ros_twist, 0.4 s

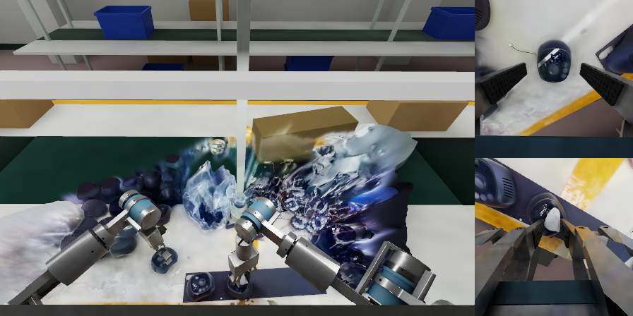R 315 -21 69, -1 0 -100, 50 -87 -1, 30. L 409 288 62, 0 0 -100, -64 -77 0, 92. Base. Camera 52 -1 933, 71 0 -70, 0 -100 0

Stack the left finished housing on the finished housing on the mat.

right_twist: {linear: {x: -0.007, y: 0.054, z: 0.010}, angular: {x: 0.01, y: -0.01, z: 0.06}}
right_gripper: {position: 0.016}
left_twist: {linear: {x: 0.000, y: 0.000, z: 0.000}, angular: {x: 0.00, y: 0.00, z: 0.00}}
left_gripper: {position: 0.093}
cmd_vel: {linear: {x: 0.000, y: 0.000}, angular: {z: 0.002}}
